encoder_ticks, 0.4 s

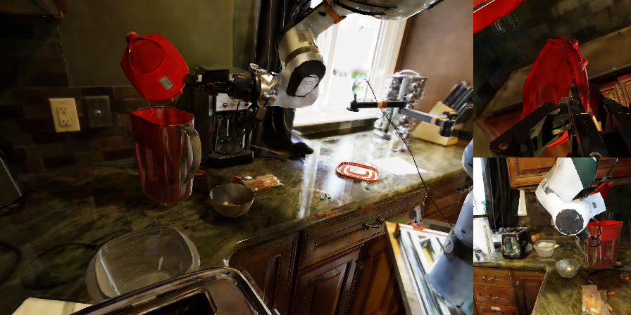R joints -45 -1 32 -130 123 114 -116, 672 28 350, 78 62 10, -60 69 41, 13. Camera 343 594 413, 31 -87 -37, -94 -35 4
1539,2042,2410,572,3444,3348,731,13

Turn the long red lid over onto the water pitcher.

1526,2099,2391,558,3462,3251,920,0
